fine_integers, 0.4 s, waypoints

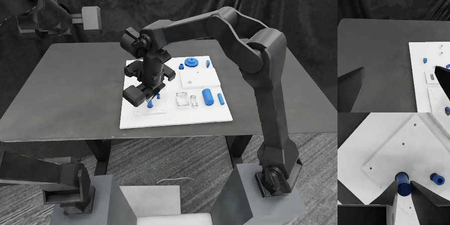R 305 65 57, 10 15 -98, 72 -70 -4, 13. L 357 245 276, 75 -1 -66, -1 -100 0, 86. Camera -171 32 533, 65 -4 -76, -8 -100 -1
30503,6482,5676,-27909,-11763,-2349,1282,35730,24496,27647,28557,-119,12923,8600

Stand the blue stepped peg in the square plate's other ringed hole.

30509,6473,5589,-27892,-11760,-2354,2838,35735,24498,27661,28553,-129,12945,8600
